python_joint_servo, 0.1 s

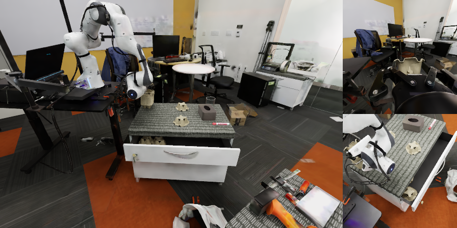R joints -18 48 1 -126 70 97 9, 398 144 209, -3 99 -11, 100 2 -7, 88. Camera 817 -1062 598, -15 87 -47, 99 17 0
arm.servo_j([-0.315, 0.830, 0.024, -2.198, 1.227, 1.695, 0.151])
arm.gripper.move(0.088)

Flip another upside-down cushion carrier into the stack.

arm.servo_j([-0.310, 0.834, 0.018, -2.194, 1.225, 1.696, 0.156])
